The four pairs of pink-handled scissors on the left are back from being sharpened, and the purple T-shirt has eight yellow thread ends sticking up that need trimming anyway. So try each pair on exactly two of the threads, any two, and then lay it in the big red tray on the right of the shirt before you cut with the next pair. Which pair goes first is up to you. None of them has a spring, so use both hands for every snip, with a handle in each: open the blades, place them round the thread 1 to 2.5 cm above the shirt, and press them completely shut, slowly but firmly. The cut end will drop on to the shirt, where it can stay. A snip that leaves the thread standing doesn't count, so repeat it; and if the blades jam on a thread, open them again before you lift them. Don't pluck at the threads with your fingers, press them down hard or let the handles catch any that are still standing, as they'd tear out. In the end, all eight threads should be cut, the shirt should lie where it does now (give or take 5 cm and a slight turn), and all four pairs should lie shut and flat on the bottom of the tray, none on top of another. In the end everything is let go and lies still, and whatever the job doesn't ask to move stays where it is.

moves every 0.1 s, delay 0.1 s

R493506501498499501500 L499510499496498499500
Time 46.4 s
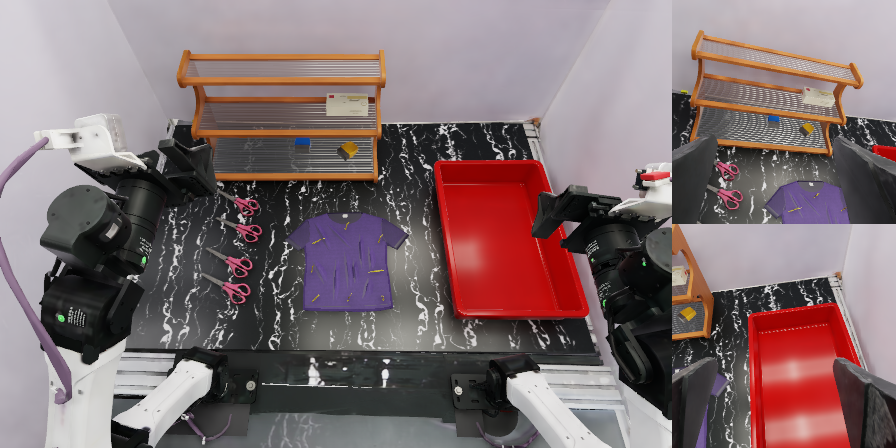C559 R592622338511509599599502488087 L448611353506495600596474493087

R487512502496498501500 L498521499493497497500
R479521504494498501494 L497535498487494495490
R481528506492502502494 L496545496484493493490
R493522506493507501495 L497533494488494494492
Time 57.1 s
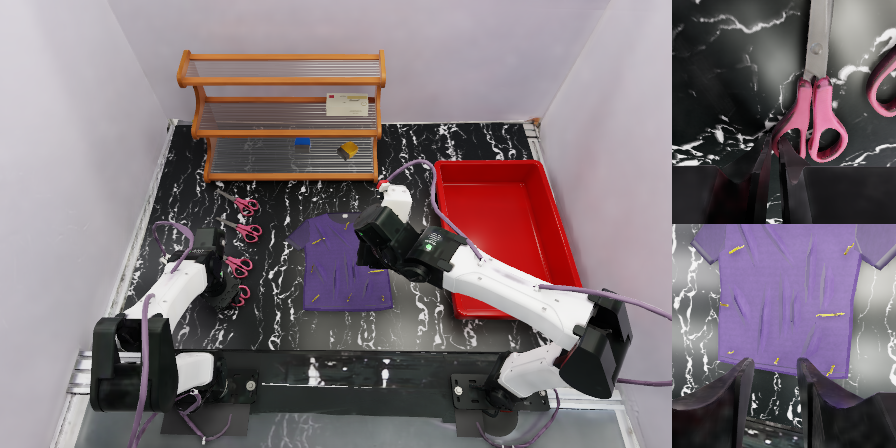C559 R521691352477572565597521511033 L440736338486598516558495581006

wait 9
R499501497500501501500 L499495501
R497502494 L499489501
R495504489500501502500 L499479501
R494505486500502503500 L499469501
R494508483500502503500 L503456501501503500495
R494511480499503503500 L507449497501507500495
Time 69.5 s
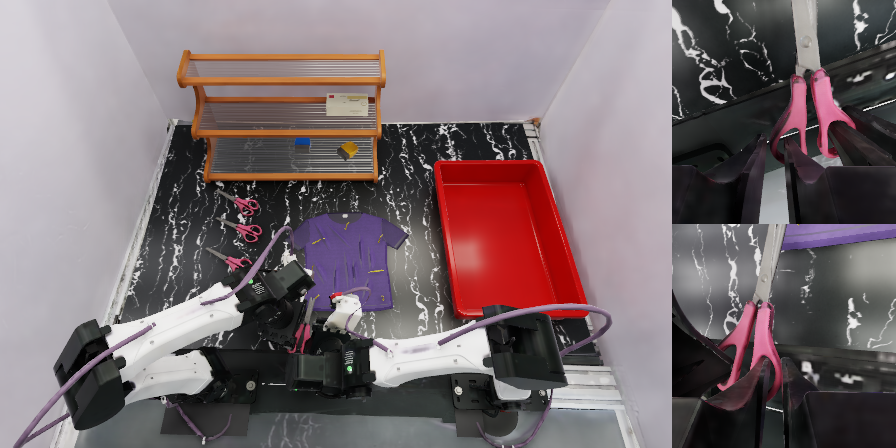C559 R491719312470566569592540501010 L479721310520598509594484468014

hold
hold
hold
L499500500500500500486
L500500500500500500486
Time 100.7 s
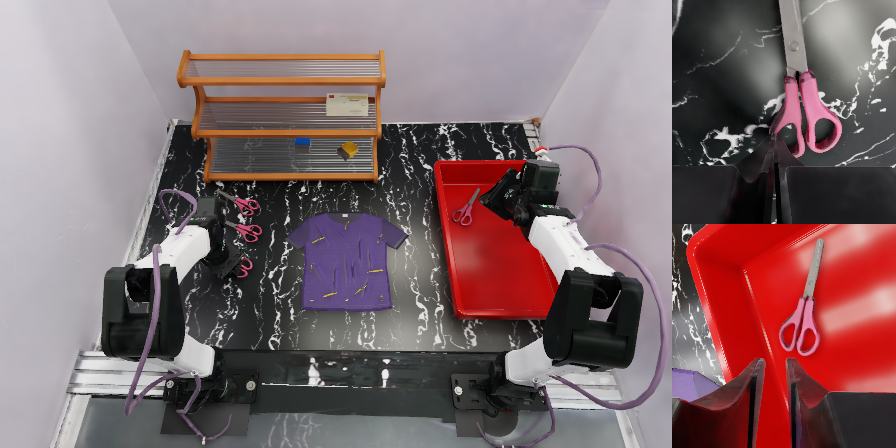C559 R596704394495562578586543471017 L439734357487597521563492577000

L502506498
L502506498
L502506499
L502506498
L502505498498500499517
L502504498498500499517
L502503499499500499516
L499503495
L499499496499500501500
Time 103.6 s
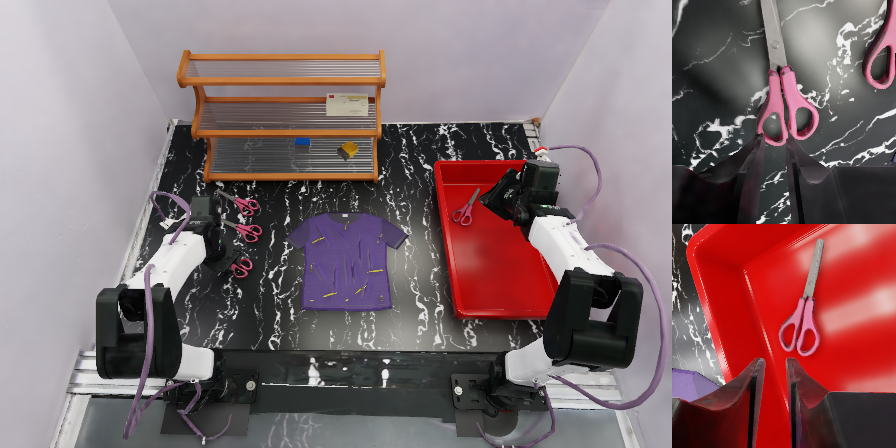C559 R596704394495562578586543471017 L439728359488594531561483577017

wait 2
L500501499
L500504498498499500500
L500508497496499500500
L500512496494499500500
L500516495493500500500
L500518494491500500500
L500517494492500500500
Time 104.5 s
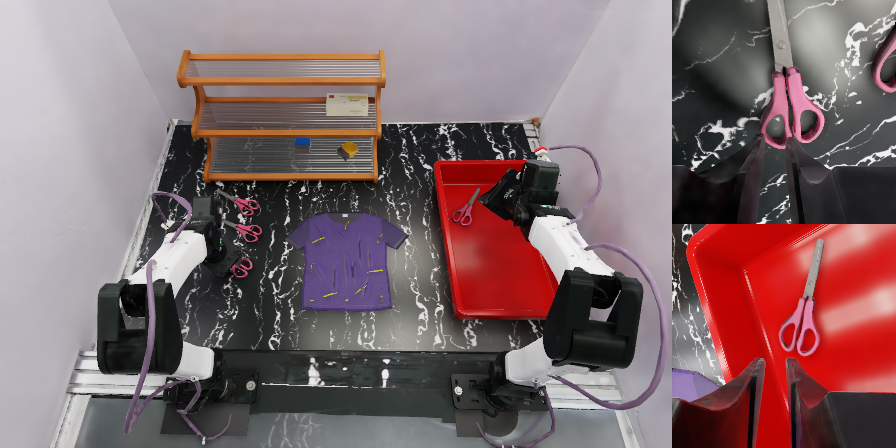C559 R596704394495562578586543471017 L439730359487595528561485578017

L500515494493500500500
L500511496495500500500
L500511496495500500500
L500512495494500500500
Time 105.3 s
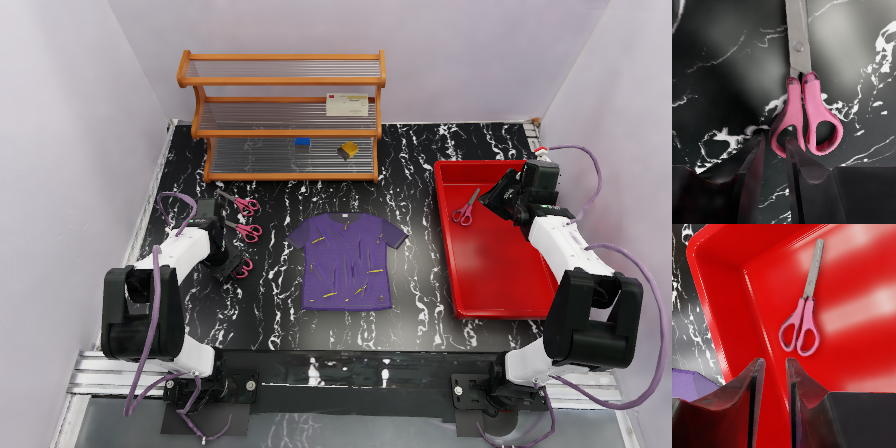C559 R596705394495562578586543471017 L439735357487597521561491579017

L500507497496500500500
L500506497497500500500
L500505498
L500505498
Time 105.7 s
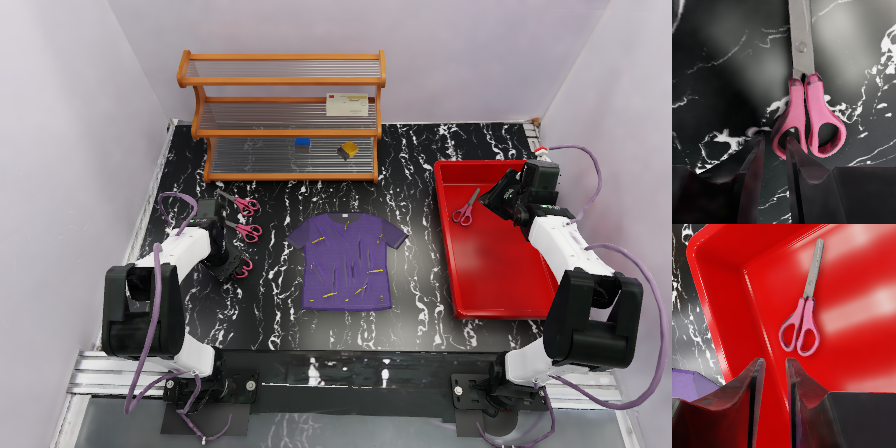C559 R596705394495562578586543471017 L439735356487597520561492579017

L500505498
L500505498
L500504499
L500503499
L500503499
L500503499
L500504499
L500504499
L500504499
L500504499
L500504498
L500503499
L500502499498500500483
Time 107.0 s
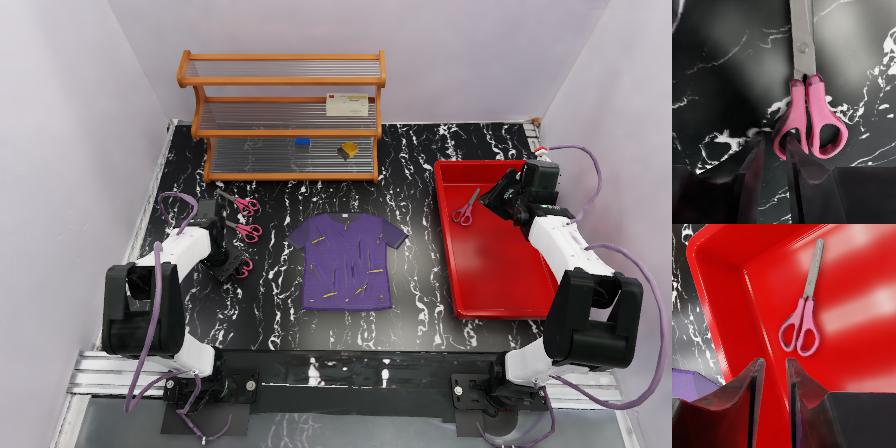C559 R596705394495562578586543471017 L439736356487597519561492579017

L500501499498500500483
L500501499498500500489
L500501499499500500494
L500501499499500500494
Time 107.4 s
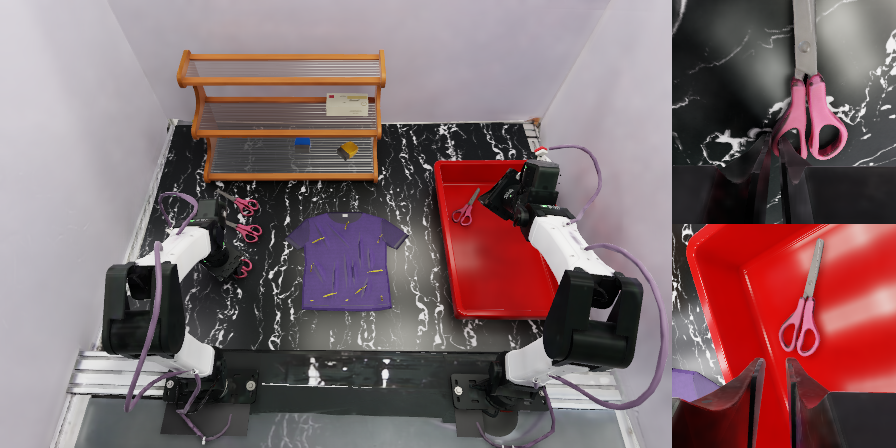C559 R596705394495562578586543471017 L439736356487597519561493579007

L500501499499500500494
R496500495 L500495499
R493499489500499500500 L500489499
R486498479500498501500 L501478499
R481491473501497501500 L501467501
R476484467503496502500 L506457501502503500494
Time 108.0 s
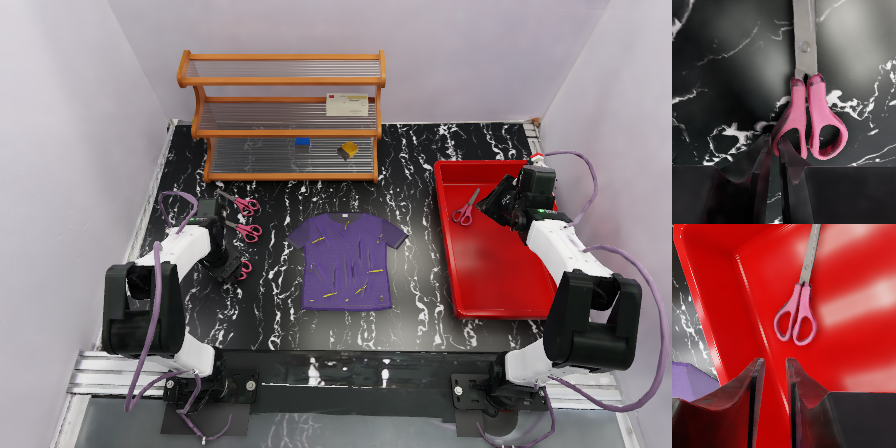C559 R594708390494565576586542471017 L439735355487598515561495579007

R474483463503496502500 L511450499503505500494
R478489467501497502500 L513455496503506499494
R477493464499497502500 L522463489502510499494
R477495463497497503500 L530473482500514499494
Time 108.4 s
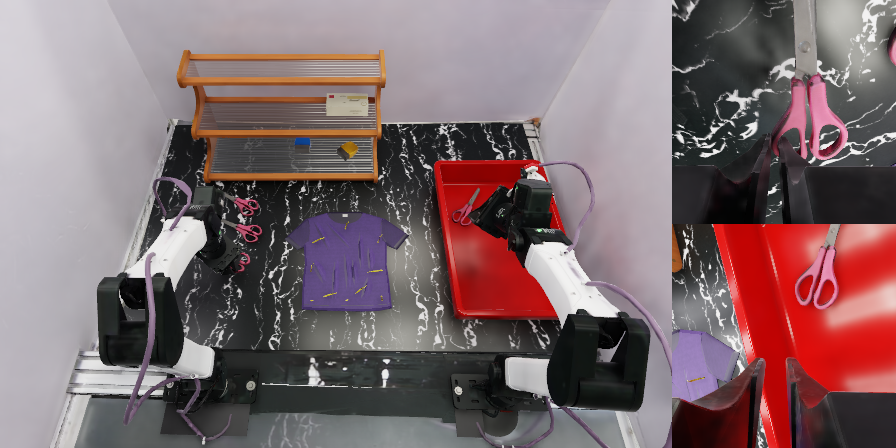C559 R586703381489561578587544477017 L440724355487598517562495578007

R475497458497497503500 L538477477500517499494
R475496455497497503500 L541480477501518498494
R475497455497497502500 L541483478502517498494
R476498455496498502500 L541487478501517497494
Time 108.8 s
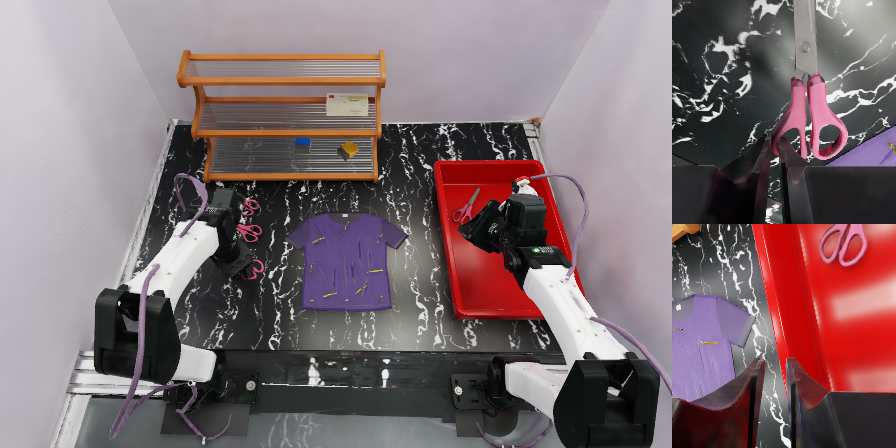C559 R578701370483561578587546483017 L450720348490598516575497567007

R484501466496500501500 L530491484501512497494
R486502466495500501500 L530493482501512497494
R486504465495500501500 L532493481501512497494
R481504458495499501500 L539494476500515496494
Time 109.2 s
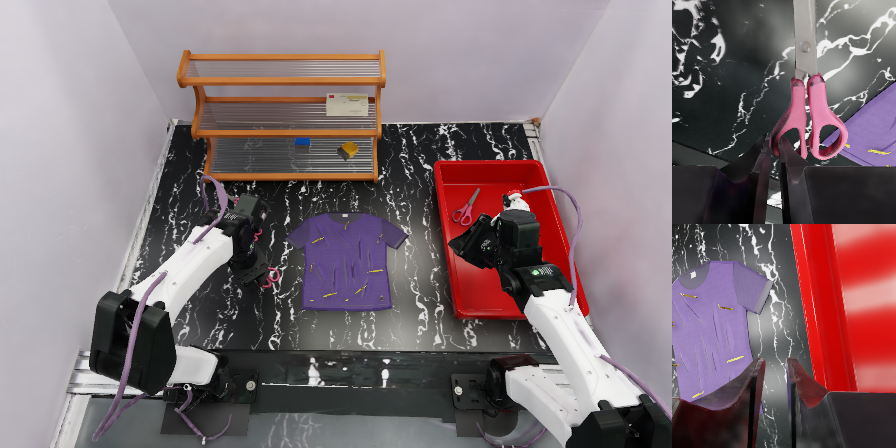C559 R570699360479561577587548487017 L459719344492598516583497555007

R486503466496500501500 L532494480500513496494
R488503466496501501504 L530495480500512496494
R488505466495502501500 L532495479500512496494
R484507459495501500500 L538495475499515496494
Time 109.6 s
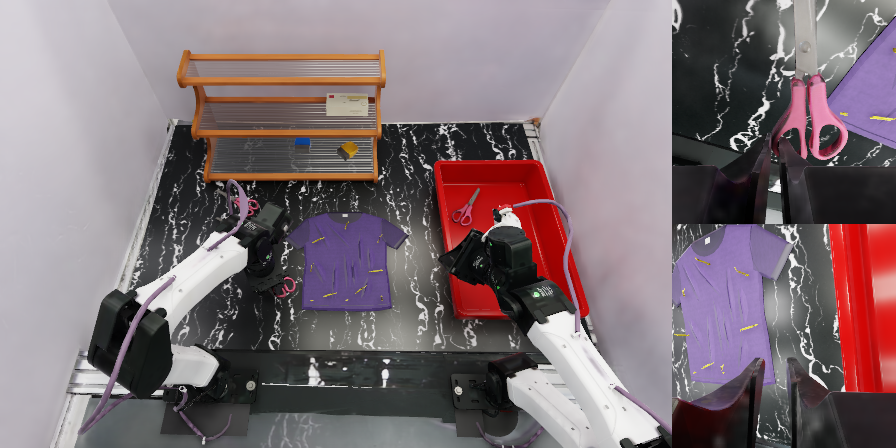C559 R563698350473560575587549491019 L469718338495599517590497543007

R488506468496501500500 L532495479499513496494
R492506469496503500500 L532495481499512496494
R493509470496505499500 L534495481499512496494
R487509463496503499500 L541494478499515496494
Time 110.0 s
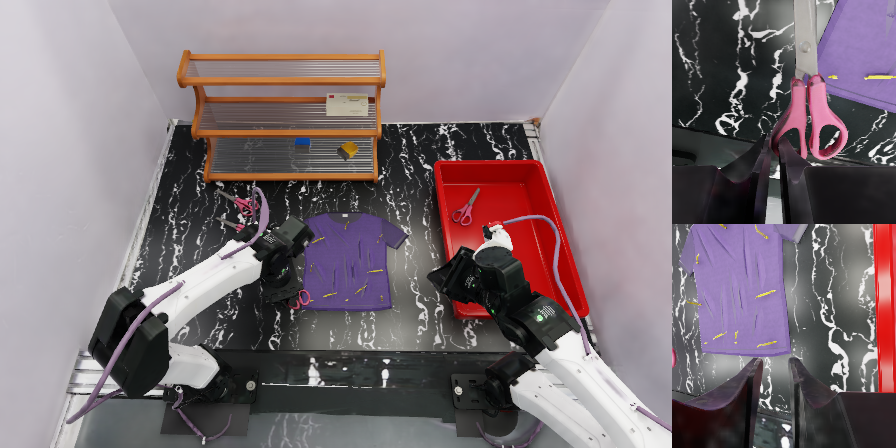C559 R556698340468560573586552496020 L477719332498599516595497530007

R492509471496503499500 L536492483499513496494
R497509474497506499500 L536492484499512495494
R498509475498508499500 L537493483499512495494
R490510467499505499500 L543494478498515495494
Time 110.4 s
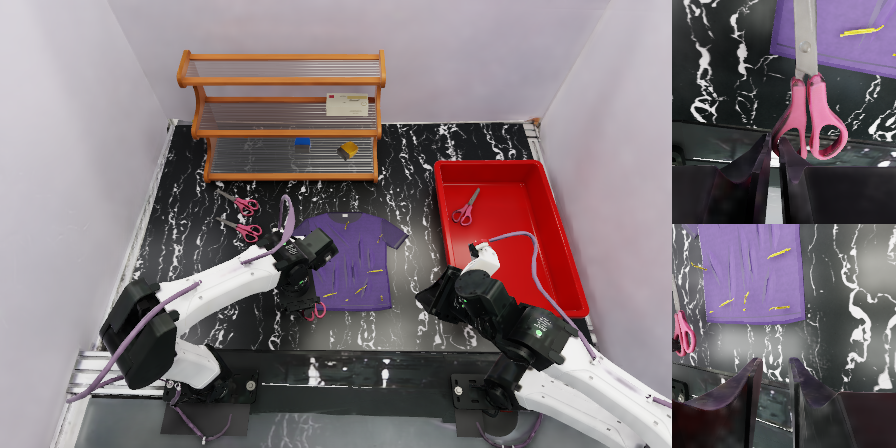C559 R549699329463561570585553499020 L486719326500599515599498517007

R496508476499505499500 L537493481499513495494
R499508482500508498500 L538493483499513494494
R498508483500510498500 L539494482499513494494
R491508474501506498500 L545495479499516494494
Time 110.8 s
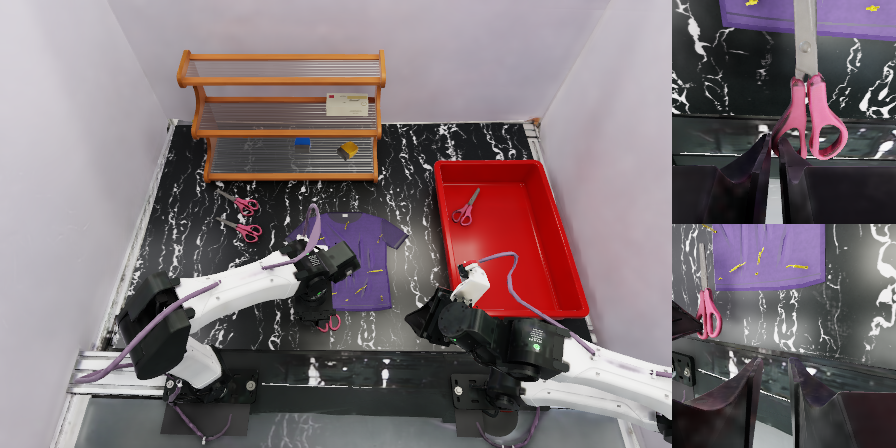C559 R542701318458562566584554502020 L494720321501599513600498504007

R486508474501505499500 L549497476498518493494
R487504484503507502500 L545497478498516493494
R487499491503508504500 L541495481498515493494
R492493499504508505500 L531493486499511493494
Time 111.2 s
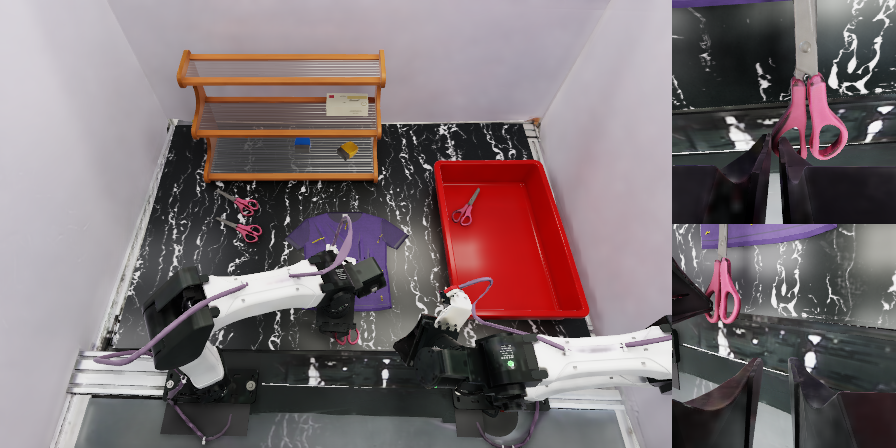C559 R537708307459566563586550504020 L505721315503599511599498489007

R491494504504507505500 L528493487499510494494
R490495508504506505500 L524493488499510494494
R489496508504504504500 L525494488498510494494
R490500508504503503500 L523494488498510495494
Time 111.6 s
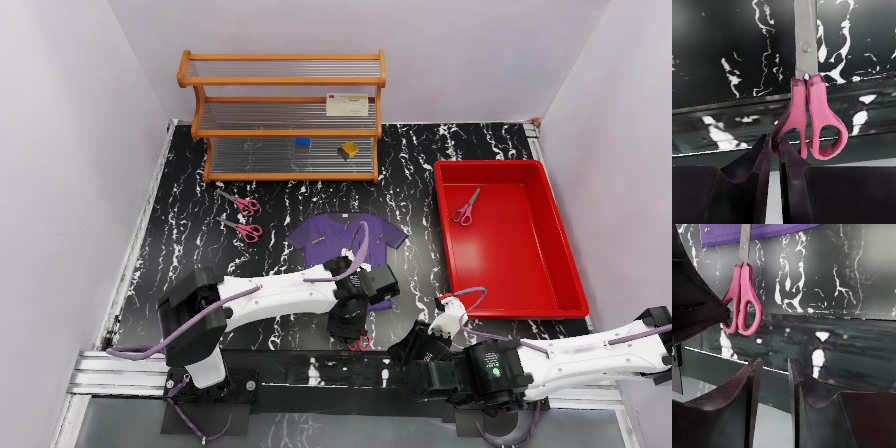C559 R533709306459565564585552501020 L510722312505599510598497483007

R493501508504503501500 L520494489498509495494
R497503509504503500500 L520493490499508494494
R499504511504503499500 L519493490499508494494
R500505512504502499500 L519492490499508494494
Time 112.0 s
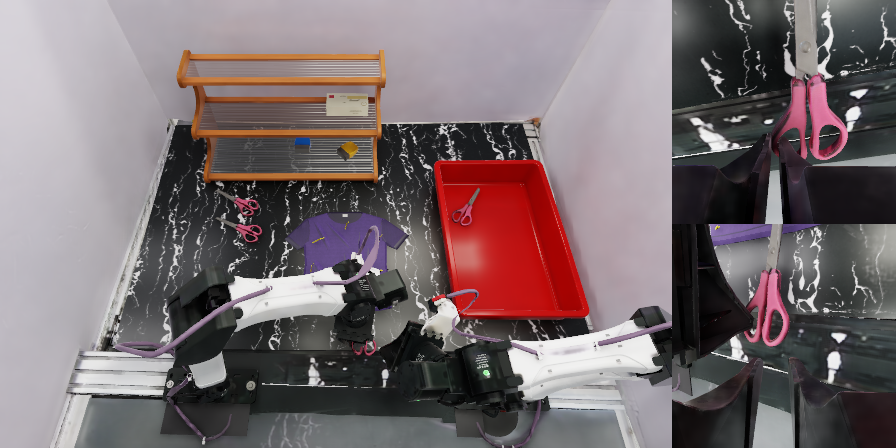C559 R530710306458564564584555501020 L513723310505599509598497478007

R500506511504502498500 L520492490499508494494
R501504509504501497500 L518492491499507494494
R502502506503501497500 L515492492499506495494
R504501505503501497500 L513492494499505495494
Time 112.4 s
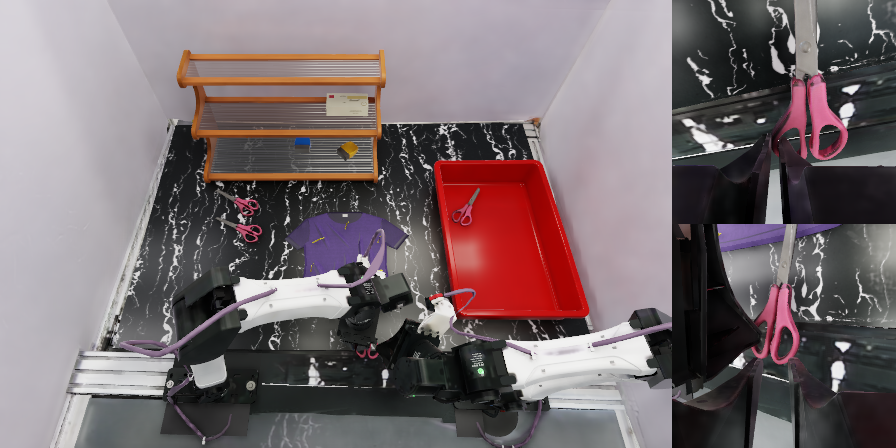C559 R529712307458563565583555500020 L515723309506599509597496475007

R505501505503501497500 L512492494499504495494
R506501505503501497500 L511492494499504495494
R506501505503501497500 L511492494499504495494
R506501505503501497500 L511492495499504495494
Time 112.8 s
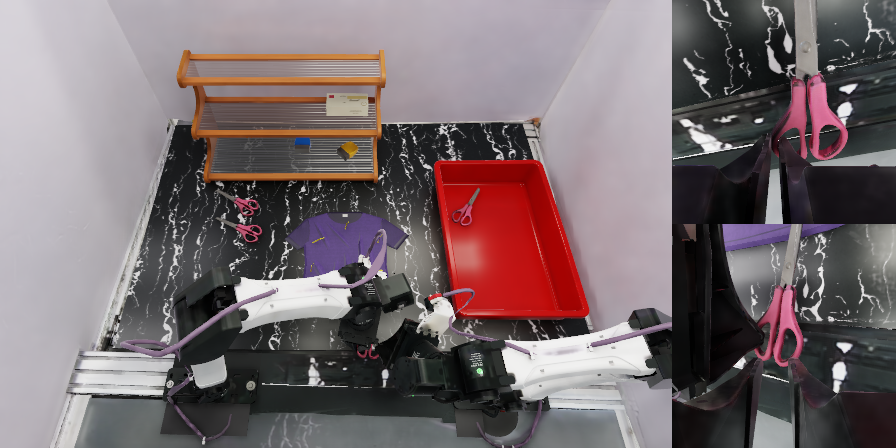C559 R528712307458563565583555501020 L516723309506599508597496475007

R506501505503501497500 L508494497499503496494
R505501504502501498500 L505496498499502497494
R505501503 L501498499
R504501502
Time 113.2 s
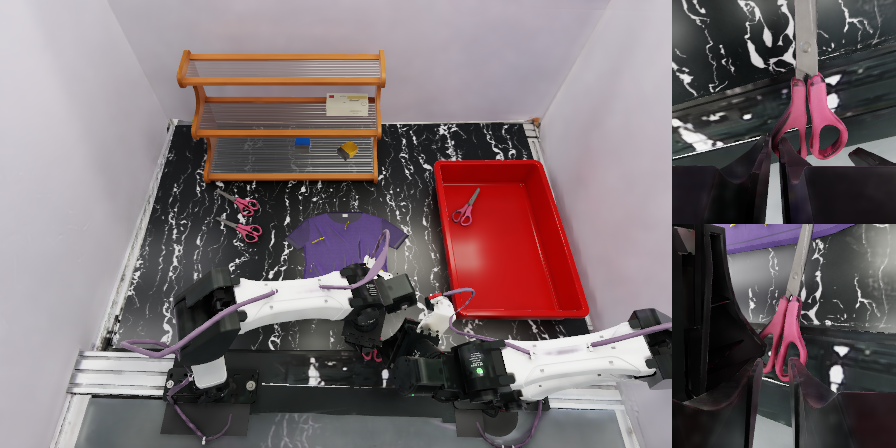C559 R529712308459562566584554501020 L518721308510599507595492471007

R502500501
hold
hold
hold
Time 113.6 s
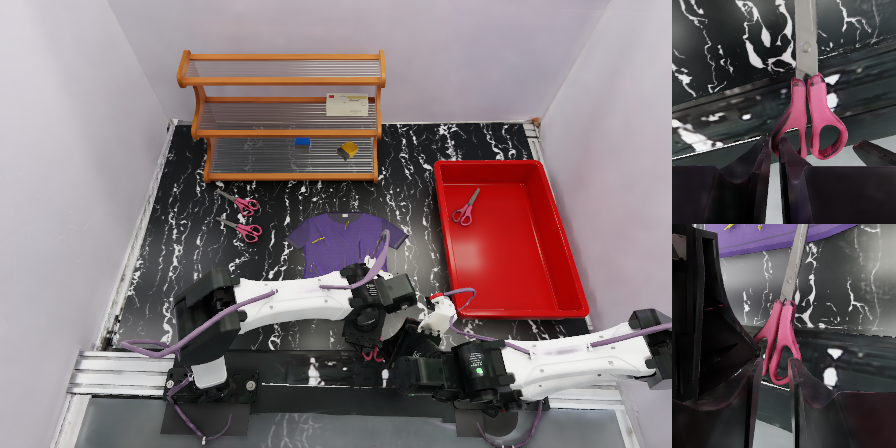C559 R530712309460563567585553501020 L518721308511599507595492471007

hold
hold
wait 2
R500502500501501499500
R501503499501501498500
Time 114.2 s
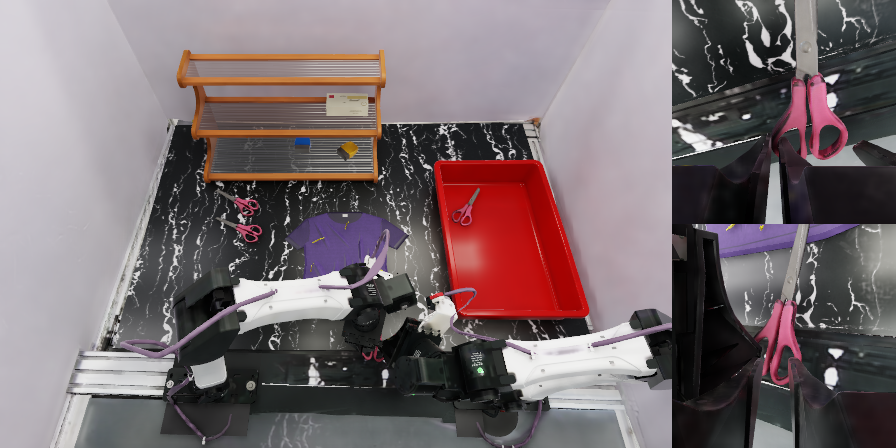C559 R530712309460562567585553501020 L519721308511599507595491471007

R501505499502502497500
R502505499502502496500
R500503498 L499502500
L499502500
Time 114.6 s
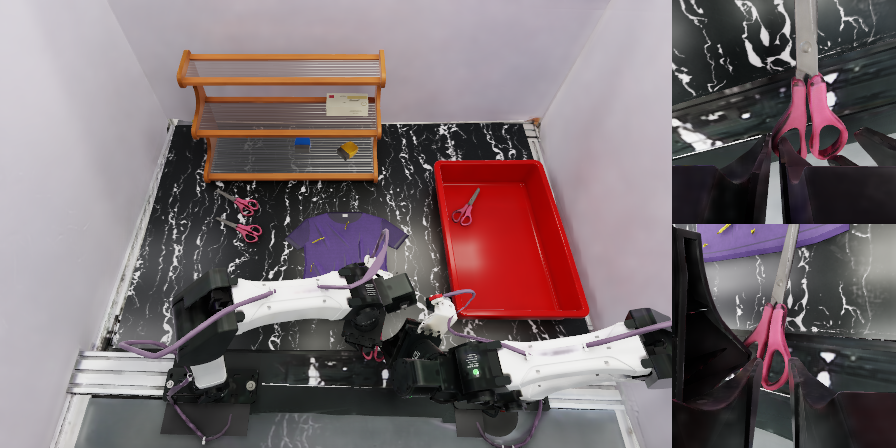C559 R531714309463563569587550501020 L519720308512599507595491471007

R497498499 L499502500
R497497498 L499502500
R496497498
R496497498
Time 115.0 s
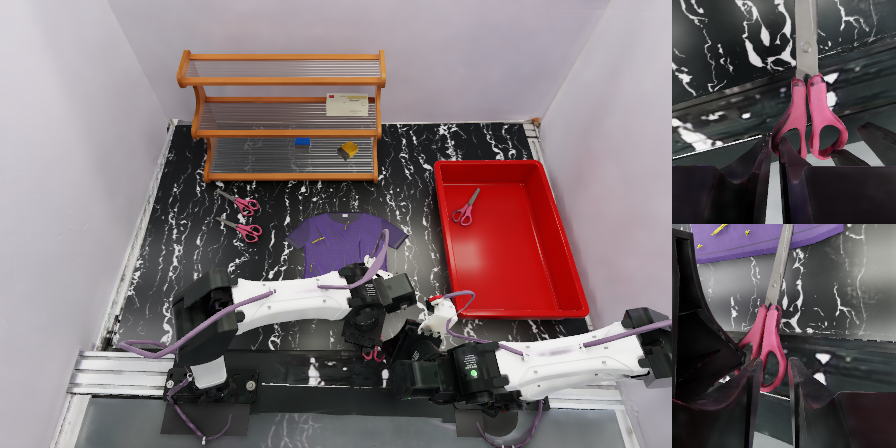C559 R531714309464563569587549501020 L518721308511599507595491471007

R497497499
R497496500
R497495500
R497496500
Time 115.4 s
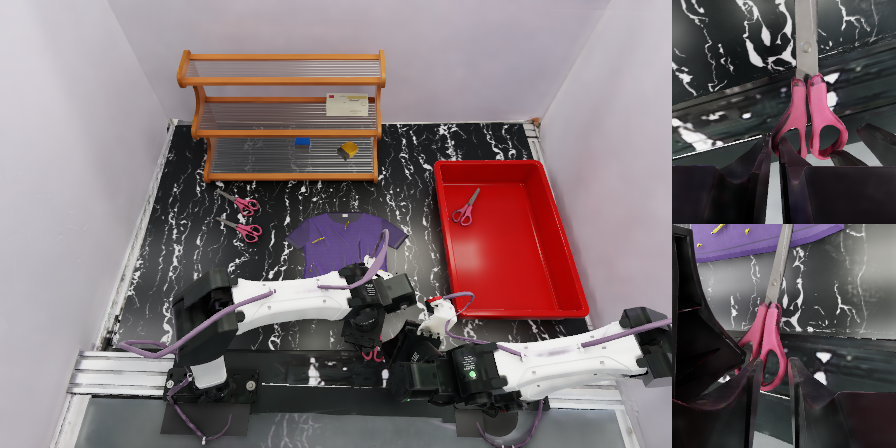C559 R531714309464563569587549501020 L518721308511599507595491471007

R499498500
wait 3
R500500499
R500499499501501501500
R500499499
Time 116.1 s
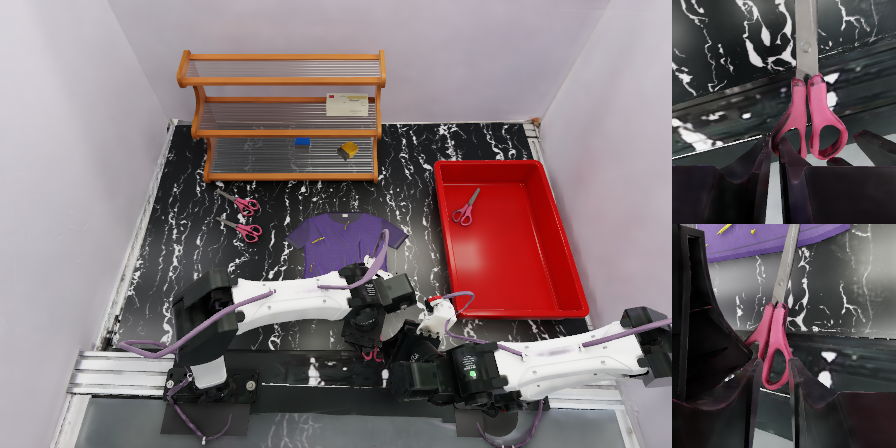C559 R530713309464562569587550501020 L518721308511599507595491471007

R499498499502501500500
hold
hold
hold
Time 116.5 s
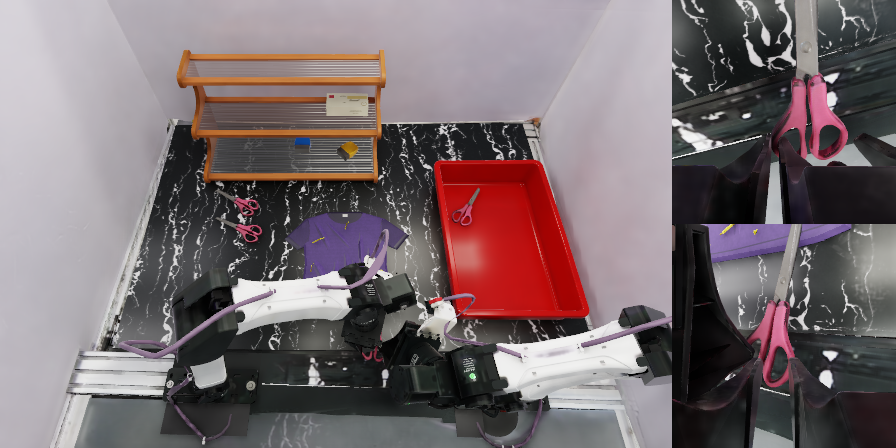C559 R530713308464561570587550501020 L518721308511599507595491471007

hold
hold
hold
hold
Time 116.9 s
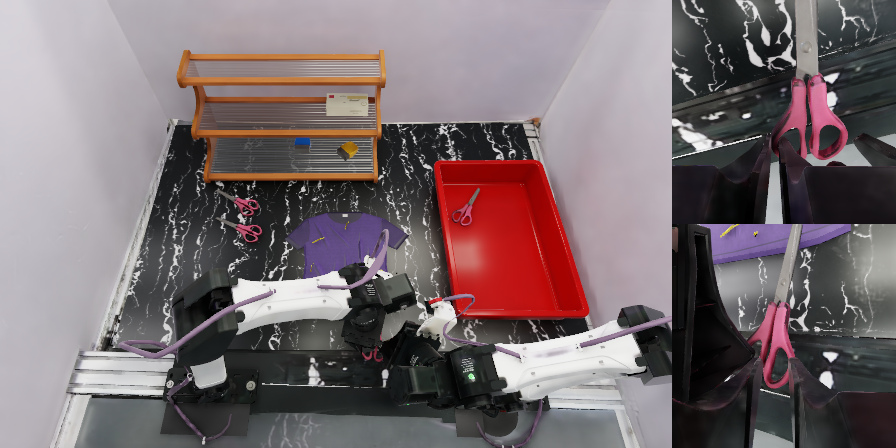C559 R530713309464561571587550501020 L518721308511599507595491471007

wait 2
R501501500
R501501501500501500500
R502504501500501499500
R502506501500501497500
R502509501500501495500
R503511501501500494500
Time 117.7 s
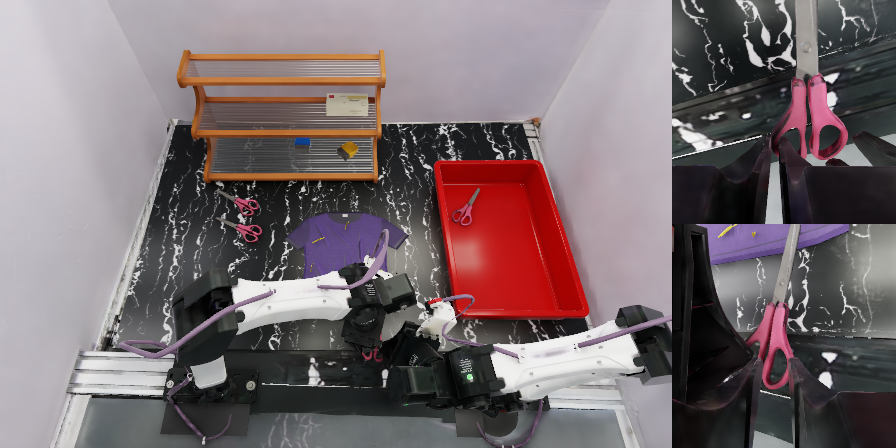C559 R530713309466561571587549500020 L518721308511599507595491471007

R502510501501500495500
R503510501501500495500
R502508501500500496500
R502508502500500496500
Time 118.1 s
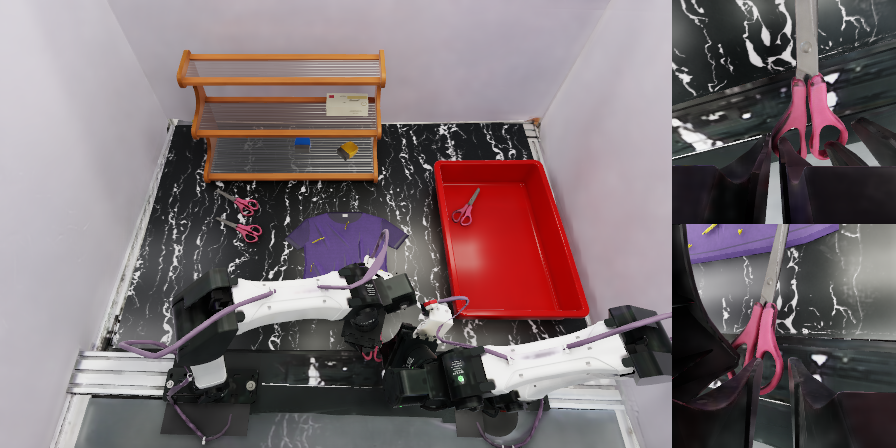C559 R531716309469563572590544501020 L518721308511599507595491471007

R501507503500500497500
R500507503500500497500
R500507503500500497500
R499505503
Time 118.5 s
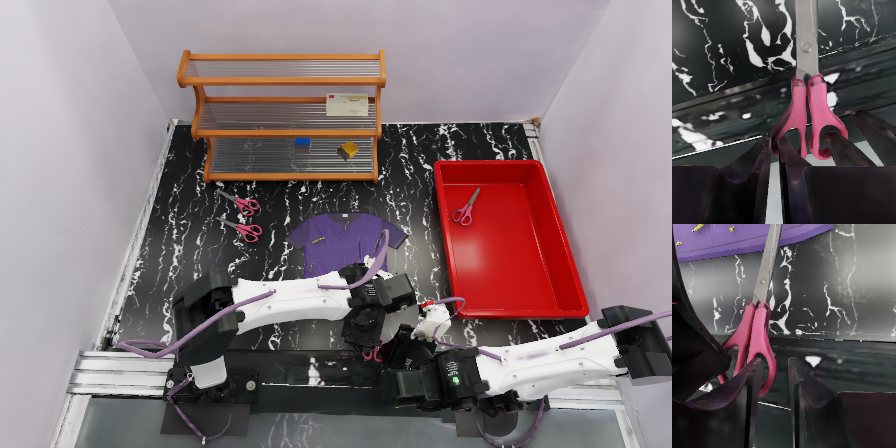C559 R531718309471563572591540501020 L518721308511599507595491471007

R499503503
R499502502
R499501502
R499501502
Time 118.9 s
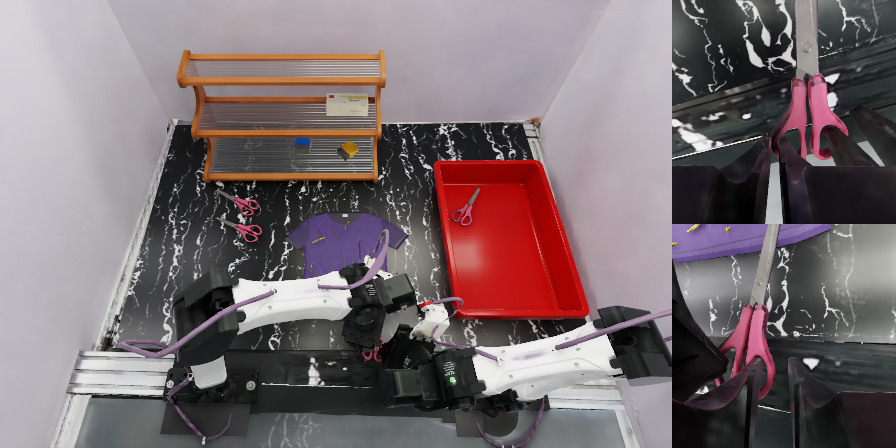C559 R531719309472564572592540501020 L518721308511599507595491471007

R499501502
R500502501
hold
R500502499
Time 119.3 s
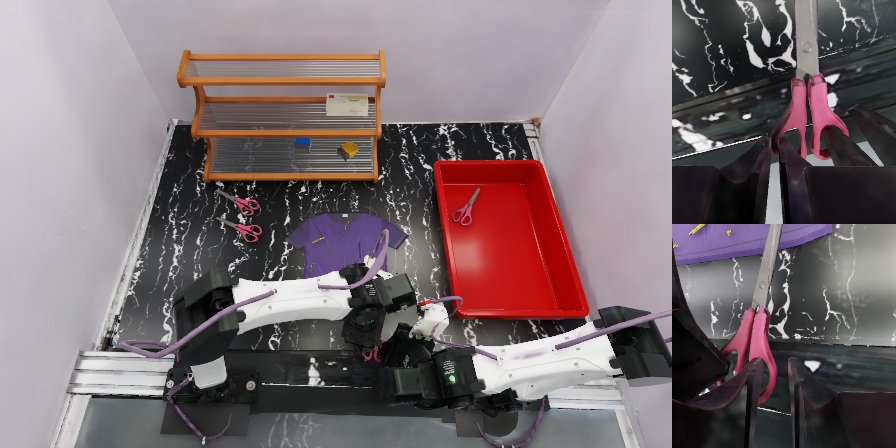C559 R531718310472563572592540501020 L518721308511599507595491471007

R501502499
R501502499
R501502499
R501502499
R501502499499500500480
R501502499499500500480
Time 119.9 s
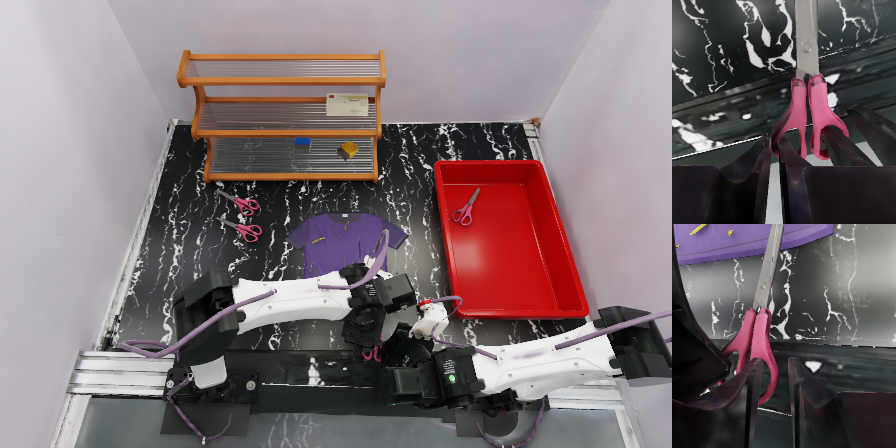C559 R530718310472563572592540501017 L518721308511599507595491471007

R502502499499500499487
R505502500500500498493
R505502500500500498494
R505502500500500498494
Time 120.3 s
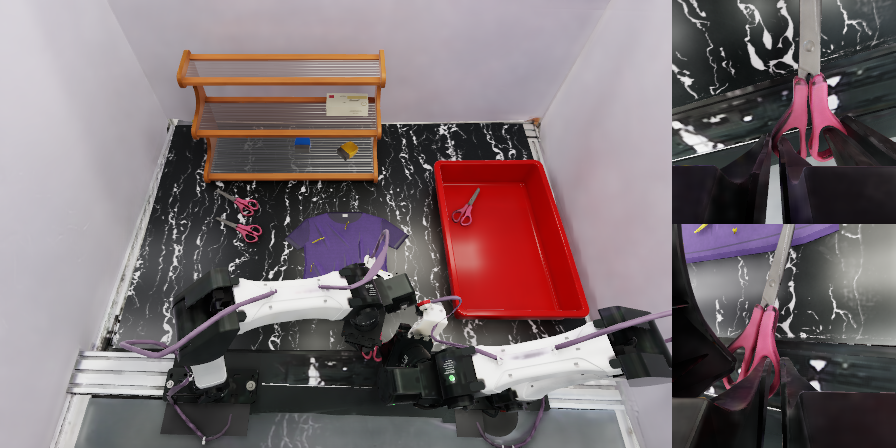C559 R530718309471563572591541501008 L518721308511599508595492471006

R505502500
R504502500
R503502500
R503502500
R503502500
R503502500
R503502500
R503502500
R503502500
R503502500
R503502500
R503502500
R502502500 L500499500500499500514
R502502501 L500499501500499500508
R502502501 L499501501500499501507
R494496501 L499503502
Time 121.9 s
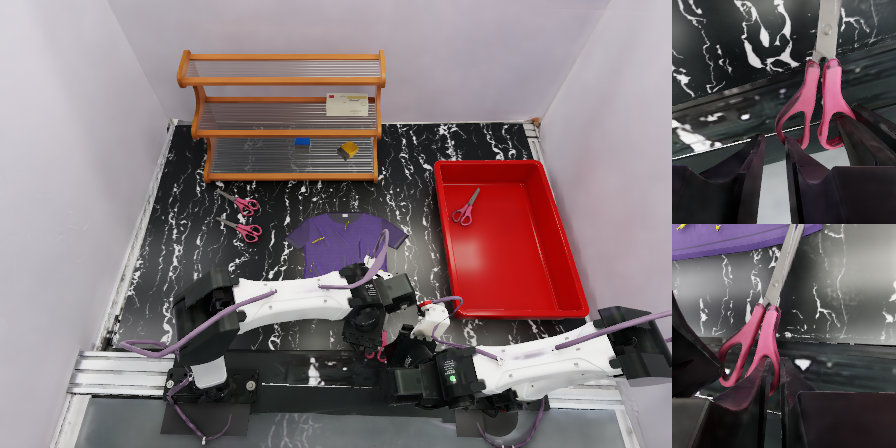C559 R533720309474565571593536501007 L518721307511599506595491471016

R487492500500500506494 L500505503501500502500
R486491500500500506494 L500507504
R487492500500500506494 L500508504
R488492500500500506494 L501508504502501501500
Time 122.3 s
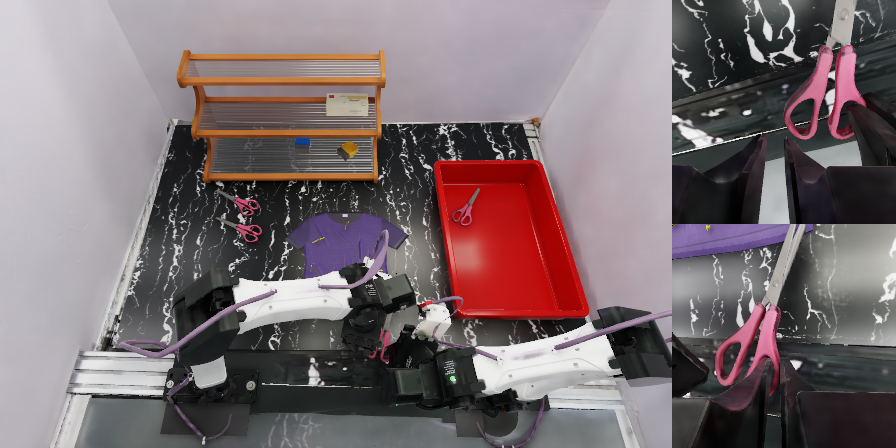C559 R534721309475565571594535501007 L518721307510599505595492471015

R490493500500500504494 L501508504502502499500
R493494500500500503494 L502508505501503497500
R495495500 L502508505501504496500
R496495500 L502507505502505495500
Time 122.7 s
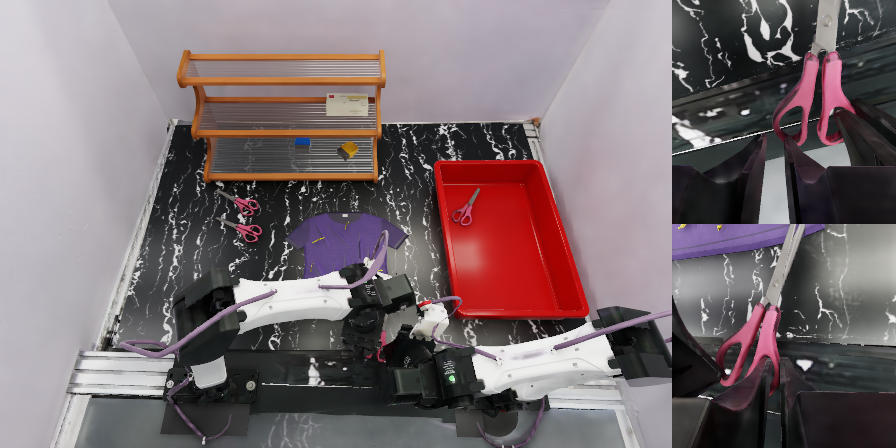C559 R532720309473565571593537501007 L518722306511599504595490471015

R496494501501501503494 L501505506502505496500
R496494501501501503494 L501504506503504497500
R496495501501501503494 L501504507503503498500
R497496501501501503494 L501505507503502498500
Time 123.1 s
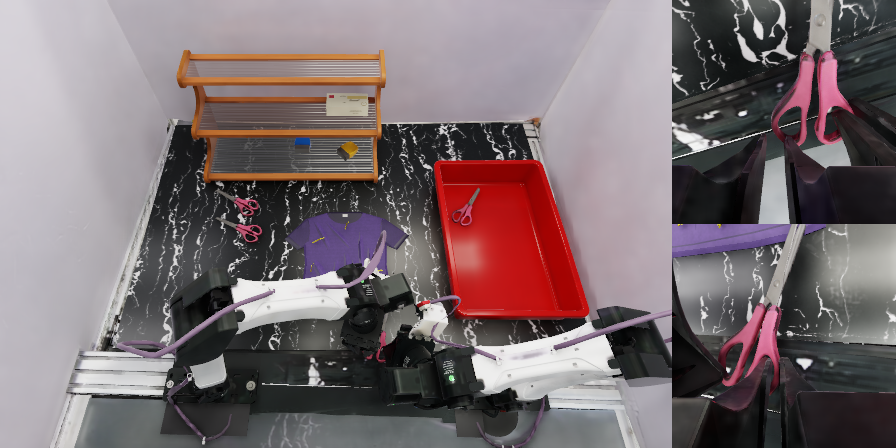C559 R532720309473565571593537502007 L518722306514599502594487468015

R497496501501501503494 L501505507504502498500
R497496501501501503495 L500505506503501499500
R497496501501501503495 L501504506503501499500
R497496501501501503495 L501503506
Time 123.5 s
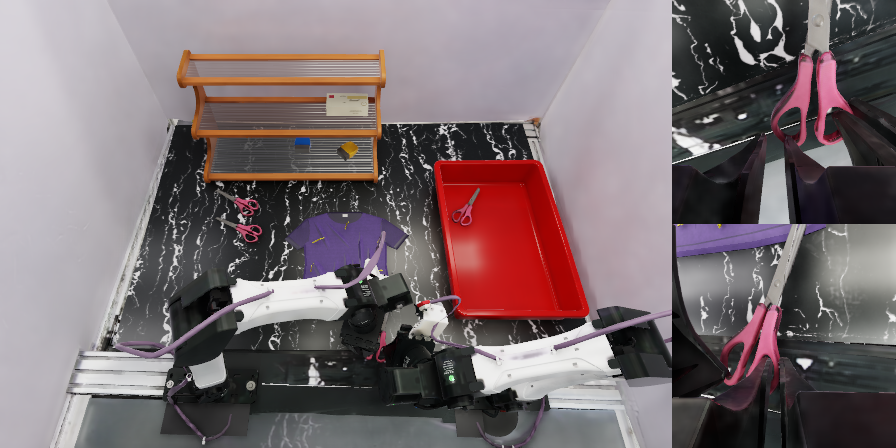C559 R532720309473565571593537502007 L518722306516599502593486467015

R498497502 L501502505
R498497502 L501501505
R498497501 L501501504
R497498500 L501501503
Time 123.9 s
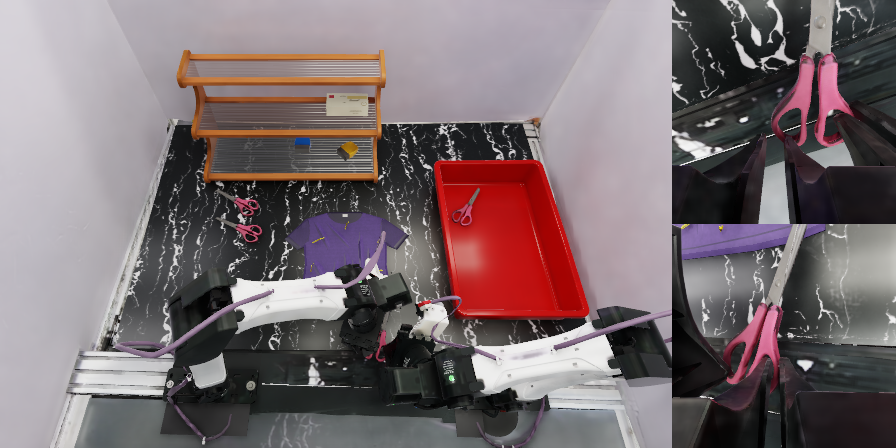C559 R532720310473564572593537501007 L518723307516599502593486466015

R497498500 L501500503
R498499500
R505505499500499496495 L498500497
R507508499499499494495 L499499494
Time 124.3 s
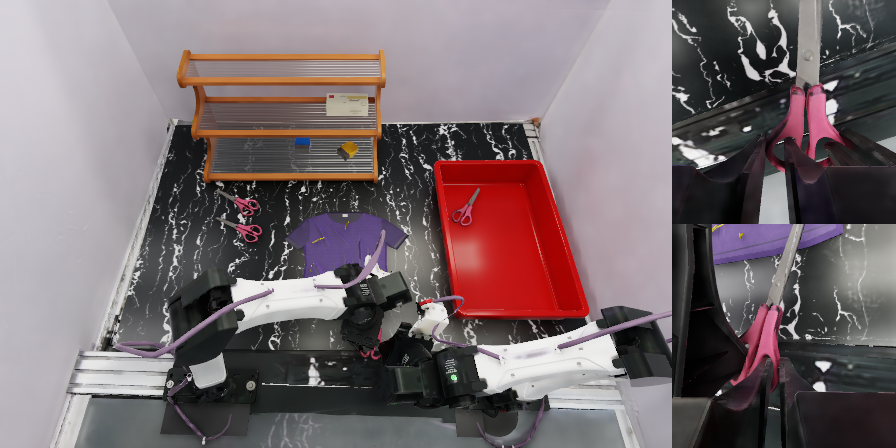C559 R529717310470562572590543500007 L519723309516598506593487466014

R507508499499499494495 L499499494
R507508499499499494495 L499499494498500501486
R507508498499499494495 L499499495498500501486
R507508499499499495495 L500499495498500500491
